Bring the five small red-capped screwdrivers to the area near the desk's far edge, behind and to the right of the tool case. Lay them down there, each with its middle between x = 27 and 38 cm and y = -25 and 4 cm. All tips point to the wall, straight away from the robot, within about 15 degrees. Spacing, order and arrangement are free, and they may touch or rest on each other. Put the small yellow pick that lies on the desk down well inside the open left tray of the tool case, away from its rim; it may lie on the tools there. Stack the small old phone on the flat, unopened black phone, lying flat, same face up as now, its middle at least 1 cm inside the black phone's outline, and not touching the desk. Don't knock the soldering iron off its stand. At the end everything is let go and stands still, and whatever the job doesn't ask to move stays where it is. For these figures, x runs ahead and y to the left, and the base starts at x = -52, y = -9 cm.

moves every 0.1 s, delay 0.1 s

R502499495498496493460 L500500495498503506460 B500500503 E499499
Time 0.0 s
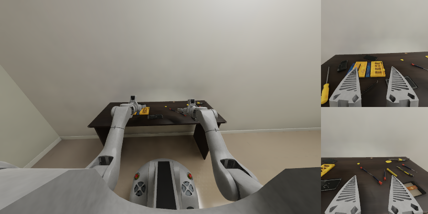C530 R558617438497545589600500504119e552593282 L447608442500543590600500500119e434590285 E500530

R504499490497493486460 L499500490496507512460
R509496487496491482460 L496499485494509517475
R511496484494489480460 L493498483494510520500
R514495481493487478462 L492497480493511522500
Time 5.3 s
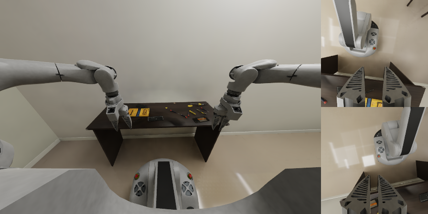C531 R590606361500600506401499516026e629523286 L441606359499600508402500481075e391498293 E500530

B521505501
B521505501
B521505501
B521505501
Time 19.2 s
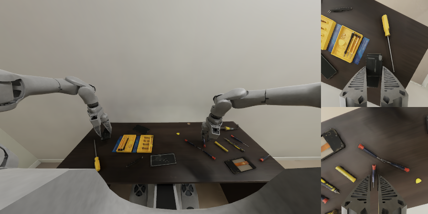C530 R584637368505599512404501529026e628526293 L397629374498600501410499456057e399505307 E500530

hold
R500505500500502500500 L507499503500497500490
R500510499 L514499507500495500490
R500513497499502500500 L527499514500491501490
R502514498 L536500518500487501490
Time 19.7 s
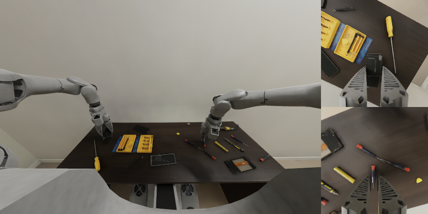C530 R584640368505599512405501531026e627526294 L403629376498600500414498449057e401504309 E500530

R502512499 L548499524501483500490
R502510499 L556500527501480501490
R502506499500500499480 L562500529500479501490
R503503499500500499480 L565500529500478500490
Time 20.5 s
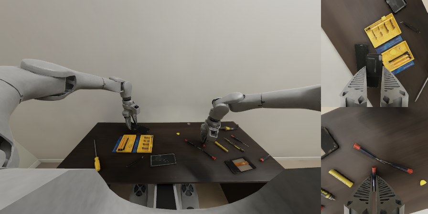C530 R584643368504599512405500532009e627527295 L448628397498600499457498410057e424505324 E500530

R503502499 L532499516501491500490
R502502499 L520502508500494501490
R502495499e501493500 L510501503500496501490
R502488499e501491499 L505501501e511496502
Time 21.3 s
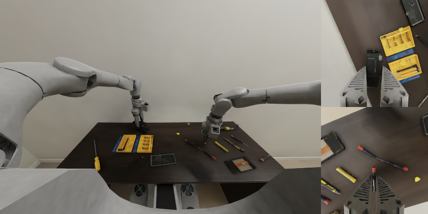C530 R584634368504599512405500532009e628524293 L458627402498600499466498406057e437504328 E500530

R501488500
R501494501 Le506497501
R501497500 Le505497501
R501498500 L504496502
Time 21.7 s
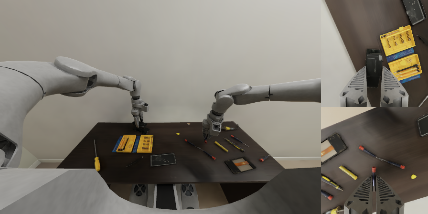C530 R584631368504599512405500531009e628522293 L457628402497600499466498406057e437504328 E500530

R501498500 L502499500
R501497500 L498501499
R501498499 L498500500
hold
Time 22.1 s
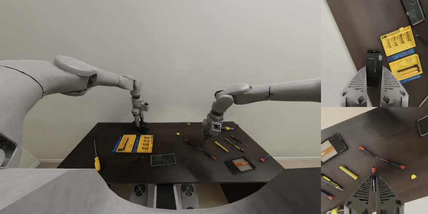C530 R584631368504599512405500532009e628522293 L457628402497600499466499406057e437504328 E500530

hold
hold
hold
R493500504500499500500 L500507500
R486500508500498500500 L500513500
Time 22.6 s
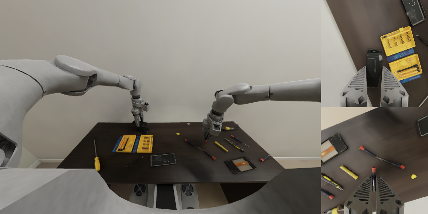C530 R583630369504599512405500531009e627522295 L458628402498600500466499406057e438505328 E500530

R473501514501496501500 L500523498
R462502519501494502500 L500530498
R448503525500493503500 L499526497
R440503528500492503500 L498520498
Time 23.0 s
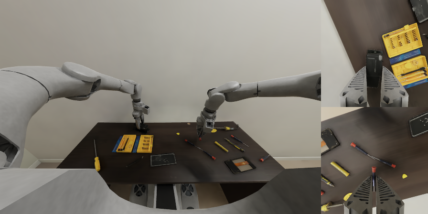C530 R573630375503599513403499526009e622521302 L458636402498600500467499406057e440509329 E500530

R437504528500491503500 L498514499
R436504528500490503500 L499511499
R436504528500490503500 L498507499499501500514e508503501
R435504527500491503500 L498504499500501500514e508501501
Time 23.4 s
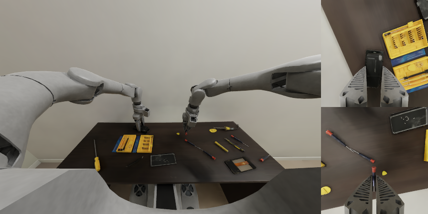C530 R546629389497599514401496512009e604522319 L457642401498600498467498406059e441512330 E500530

R436505527500491504500 L502499502501501500511
R437506526500491504500 L502498501
R450516519500493503500
R461526513500494502500
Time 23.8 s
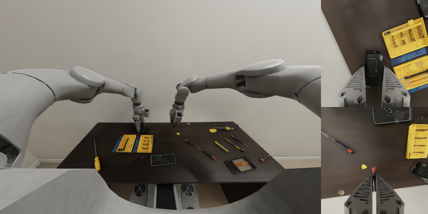C530 R523631399492599514400491502009e585527328 L458641402498600500466499406068e443511330 E500530

R479529506499497501500 L500491499
R488526500 L500482499
R495520499 L494465498
R497515499 L488453495
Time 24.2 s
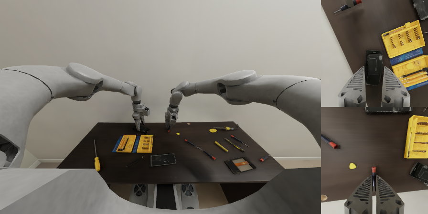C530 R518640401491599513400490500009e575533329 L457634401498600499465499406068e439506328 E500530

R499510499500499500519 L465461487
R499506499500499500519 L445473478
R499504499500499500512 L435481474
R499504500 L437484474
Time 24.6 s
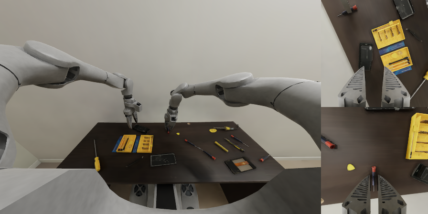C530 R518642401491599512400491499025e574535329 L442624394498600498466498406068e426495323 E500530

R500503500 L437485474
R500503500 L437485474
R499502500 L438486474e465489468
R500502499 L438486473e469492468
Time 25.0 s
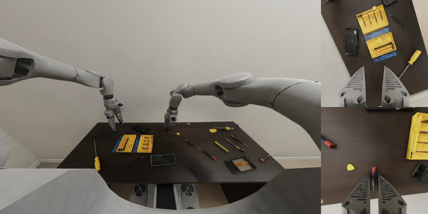C530 R518642401491599512400491499026e574535329 L416619382498600499466498406068e408490310 E500530

Re503504499 L440484476
L439485473
R502501499 L444487476
R502500501 L451489479
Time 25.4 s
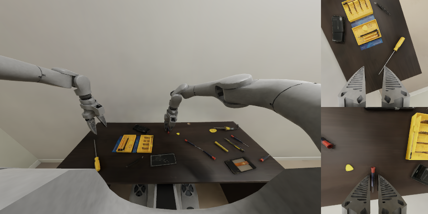C530 R517643401490599512401490499026e574536329 L388614369498600499465498406068e396488297 E500530

R502499501 L464493485
L475495490
L487498494
L494500497
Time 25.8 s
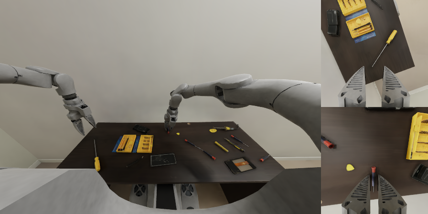C530 R518642401490599512400491499026e574536329 L378611365499600500466499406068e392490291 E500530

L497500498
L498500498
L498500498
L498501498
L499501499
hold
